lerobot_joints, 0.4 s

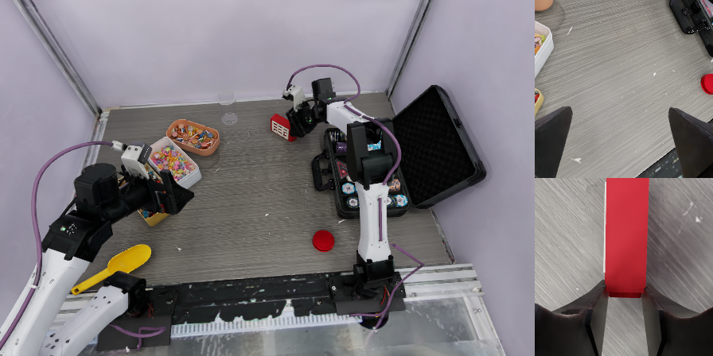R joints 7 129 100 -23 -29 -32, 536 -173 57, 47 55 -69, 75 -66 -1, 32. L joints -21 39 46 -33 15 -14, 209 167 241, 71 -56 -43, -45 -83 33, 91. Camera -194 -40 894, 54 -2 -84, -7 -100 -2
{"right_j1.pos": 6.6, "right_j2.pos": 129.1, "right_j3.pos": 100.0, "right_j4.pos": -23.3, "right_j5.pos": -29.0, "right_j6.pos": -31.6, "right_grip.pos": 35, "left_j1.pos": -21.4, "left_j2.pos": 38.6, "left_j3.pos": 45.7, "left_j4.pos": -33.4, "left_j5.pos": 15.0, "left_j6.pos": -14.3, "left_grip.pos": 100}

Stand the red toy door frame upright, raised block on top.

{"right_j1.pos": 7.9, "right_j2.pos": 129.9, "right_j3.pos": 108.3, "right_j4.pos": -34.4, "right_j5.pos": -25.5, "right_j6.pos": -38.0, "right_grip.pos": 0, "left_j1.pos": -21.4, "left_j2.pos": 38.6, "left_j3.pos": 45.7, "left_j4.pos": -33.4, "left_j5.pos": 15.0, "left_j6.pos": -14.3, "left_grip.pos": 100}
